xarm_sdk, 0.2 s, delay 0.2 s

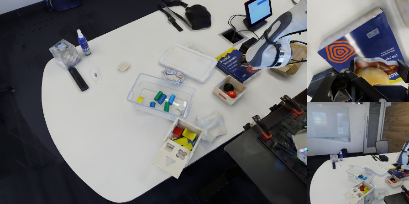R 496 -194 109, 26 -15 -95, 48 88 0, 78. Camera 122 690 968, 45 -28 -85, -55 -84 -1
arm.set_servo_cartesian([496.2, -194.4, 108.7, -179.8, 17.4, 151.2])
arm.set_gripper_position(756)

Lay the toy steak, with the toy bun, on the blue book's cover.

arm.set_servo_cartesian([498.6, -200.1, 51.9, -179.8, 16.0, 151.2])
arm.set_gripper_position(363)
